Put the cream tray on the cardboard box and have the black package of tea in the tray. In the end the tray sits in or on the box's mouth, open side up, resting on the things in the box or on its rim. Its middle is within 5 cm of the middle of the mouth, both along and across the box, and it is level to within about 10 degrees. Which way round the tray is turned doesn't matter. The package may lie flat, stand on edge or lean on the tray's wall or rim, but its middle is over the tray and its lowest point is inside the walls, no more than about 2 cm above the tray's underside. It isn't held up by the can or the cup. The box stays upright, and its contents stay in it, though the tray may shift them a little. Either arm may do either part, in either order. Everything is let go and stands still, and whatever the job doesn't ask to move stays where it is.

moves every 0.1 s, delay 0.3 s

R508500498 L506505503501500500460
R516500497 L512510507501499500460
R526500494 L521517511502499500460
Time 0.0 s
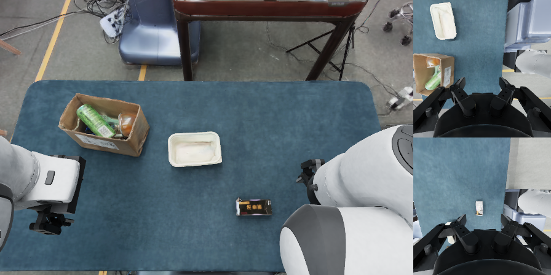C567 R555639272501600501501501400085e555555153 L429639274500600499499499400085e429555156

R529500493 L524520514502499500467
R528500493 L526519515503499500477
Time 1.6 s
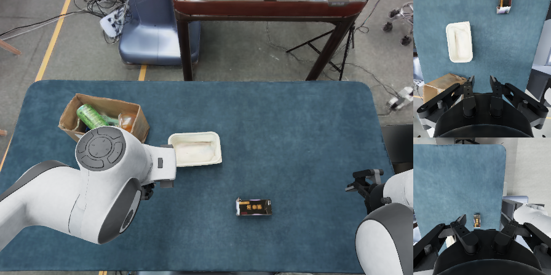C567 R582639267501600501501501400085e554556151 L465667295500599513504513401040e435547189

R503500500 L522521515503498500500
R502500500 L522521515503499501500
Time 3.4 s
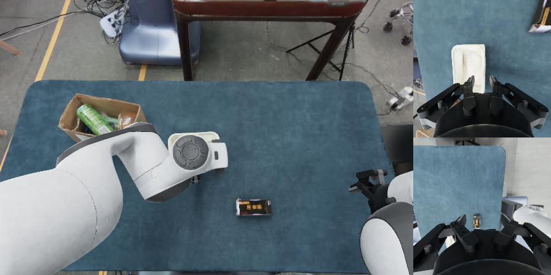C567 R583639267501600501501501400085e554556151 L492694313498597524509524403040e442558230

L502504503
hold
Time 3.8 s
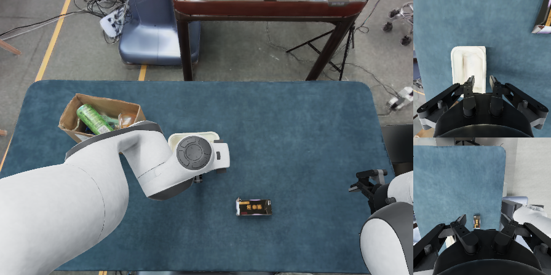C567 R583639267501600501501501400085e554556151 L493696314498597525509525404040e443559233

L499511502
L498520503
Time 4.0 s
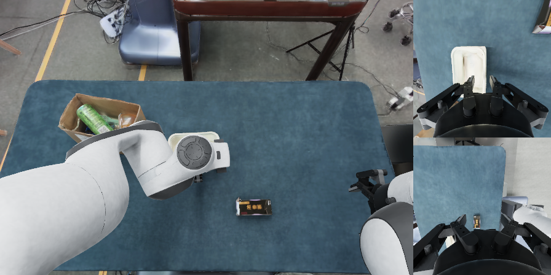C567 R583639267501600501501501400085e554556151 L493696315498597525509525404040e443559233

L498523504
L499512504
L500506504
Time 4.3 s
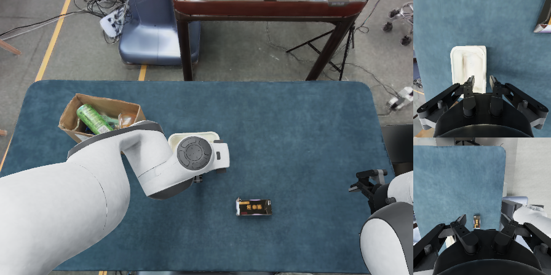C567 R583639267501600501501501400085e554556151 L493699315498597525509525404040e444560234

L501508503
L500511502
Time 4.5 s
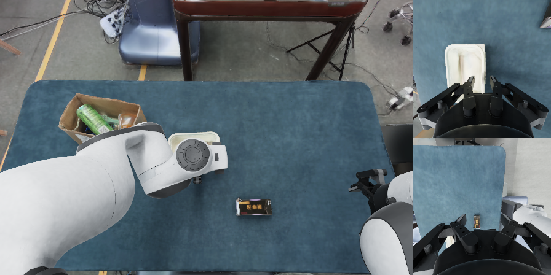C567 R583639267501600501501501400085e554556151 L492703315498597525509525404040e445562238

L500509503
L500506503
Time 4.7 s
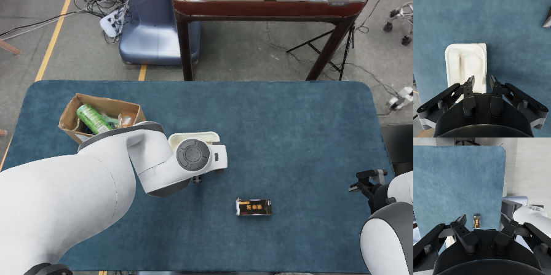C567 R583639267501600501501501400085e554556151 L492704316498597525509525404040e445563238

L501507503
L501508502
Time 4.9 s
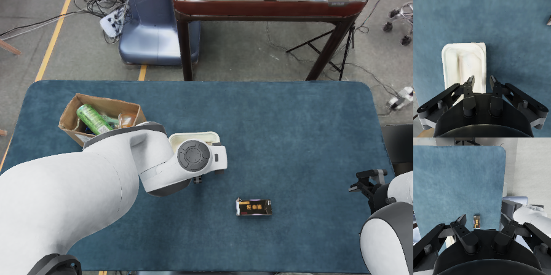C567 R583639267501600501501501400085e554556151 L492706316498597525509525404040e446564240

L500507502
L500503502
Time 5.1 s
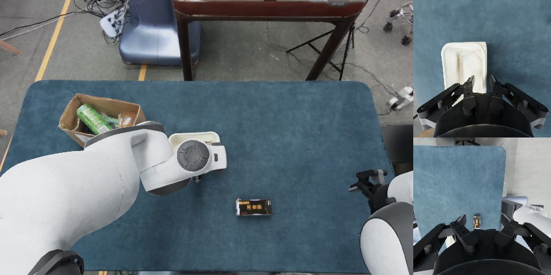C567 R583639267501600501501501400085e554556151 L492707317498597525509525404040e446565241

hold
hold
